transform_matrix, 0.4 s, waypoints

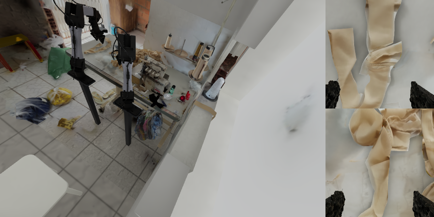R 284 55 86, 8 35 -93, 98 -21 0, 70. L 382 412 87, 15 -1 -99, -3 -100 1, 71. Camera -456 -611 798, 60 16 -78, 50 -84 20
right matrix: 0.201 0.977 0.077 0.284 0.911 -0.215 0.353 0.055 0.361 -0.001 -0.933 0.086; gripper: 0.070
left matrix: 0.987 -0.034 0.154 0.382 -0.033 -0.999 -0.012 0.412 0.155 0.006 -0.988 0.087; gripper: 0.071

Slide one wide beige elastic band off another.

right matrix: 0.207 0.975 0.085 0.291 0.908 -0.223 0.355 0.072 0.365 0.003 -0.931 0.022
left matrix: 0.987 -0.047 0.154 0.393 -0.044 -0.999 -0.021 0.397 0.155 0.014 -0.988 0.030
